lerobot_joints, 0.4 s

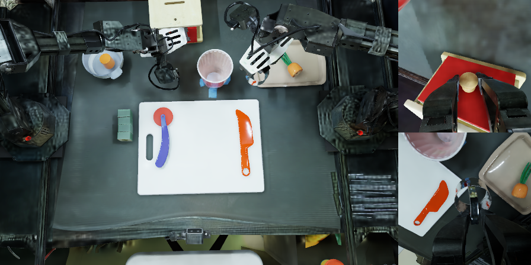R joints -21 -10 18 1 79 28, 100 -178 192, 1 4 -100, 67 -74 -2, 10. L joints 25 16 21 28 22 83, 246 38 58, 38 -40 -83, -5 89 -45, 22. Camera -223 -18 982, 20 0 -98, -2 -100 0
{"right_j1.pos": -21.3, "right_j2.pos": -10.0, "right_j3.pos": 17.7, "right_j4.pos": 0.9, "right_j5.pos": 79.3, "right_j6.pos": 27.7, "right_grip.pos": 16, "left_j1.pos": 24.6, "left_j2.pos": 15.5, "left_j3.pos": 21.3, "left_j4.pos": 28.3, "left_j5.pos": 22.1, "left_j6.pos": 82.7, "left_grip.pos": 35}

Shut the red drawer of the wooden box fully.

{"right_j1.pos": -23.3, "right_j2.pos": -2.1, "right_j3.pos": 2.9, "right_j4.pos": 1.1, "right_j5.pos": 84.1, "right_j6.pos": 30.2, "right_grip.pos": 0, "left_j1.pos": 18.7, "left_j2.pos": 13.7, "left_j3.pos": 24.2, "left_j4.pos": 33.9, "left_j5.pos": 23.6, "left_j6.pos": 72.8, "left_grip.pos": 0}
